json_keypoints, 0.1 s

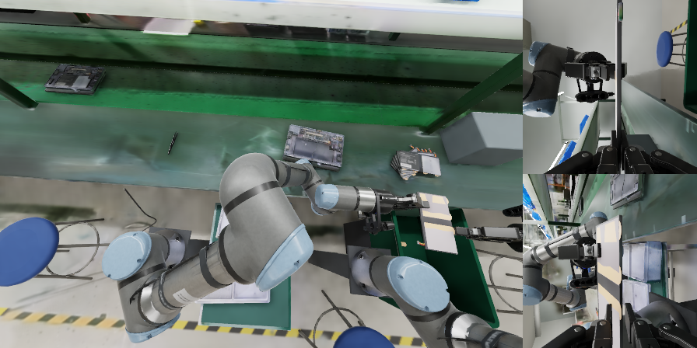R 143 -540 209, 8 94 -33, -2 -33 -94, 17. L 212 -458 203, 0 -100 -1, 0 1 -100, 6. Camera 59 36 752, 35 2 -93, 9 -100 1
{"right": {"points": [133.5, -652.7, 248.6, 143.0, -533.7, 226.0, 142.2, -546.1, 191.0]}, "left": {"points": [211.9, -337.9, 203.8, 212.3, -457.8, 190.2, 212.3, -458.0, 215.7]}}

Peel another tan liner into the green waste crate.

{"right": {"points": [133.4, -652.5, 259.8, 143.0, -533.6, 237.1, 142.2, -545.8, 202.4]}, "left": {"points": [211.8, -338.0, 203.8, 212.3, -457.9, 193.1, 212.3, -458.0, 213.1]}}
